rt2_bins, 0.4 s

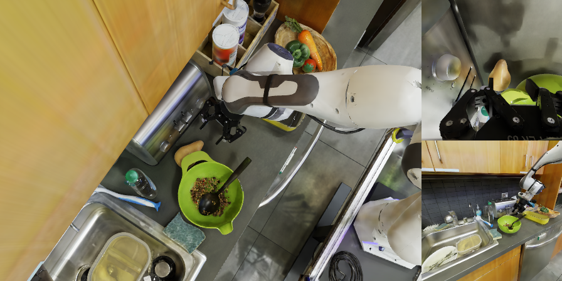R 561 57 95, 20 57 -79, -97 20 -10, 59. Camera 407 307 1194, 13 -21 -97, -85 -53 0

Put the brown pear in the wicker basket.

0 135 146 103 128 127 127 68
